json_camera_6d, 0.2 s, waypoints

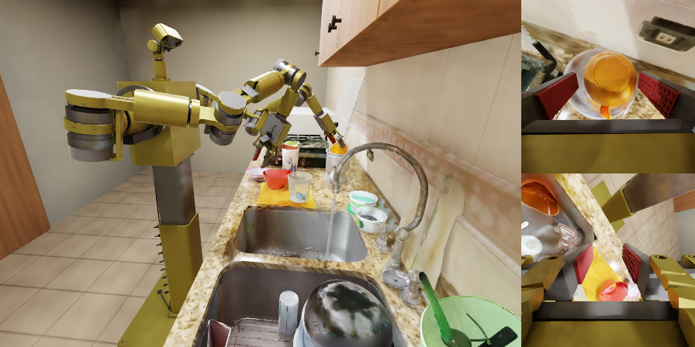R -4 -49 1029, -39 77 51, -65 -62 44, 42. L 412 -152 1335, 59 70 41, 24 33 -91, 81. Camera 763, 0 -94 -34
{"right": {"position": [-0.004, -0.049, 1.029], "rotation": [-0.656, 0.161, -0.738, -0.649, -0.619, 0.442], "gripper": 0.042}, "left": {"position": [0.412, -0.152, 1.335], "rotation": [0.772, -0.635, -0.021, 0.243, 0.325, -0.914], "gripper": 0.081}}

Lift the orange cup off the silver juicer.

{"right": {"position": [-0.005, -0.046, 1.030], "rotation": [-0.656, 0.160, -0.737, -0.651, -0.614, 0.447], "gripper": 0.042}, "left": {"position": [0.417, -0.146, 1.338], "rotation": [0.775, -0.632, -0.025, 0.240, 0.330, -0.913], "gripper": 0.083}}
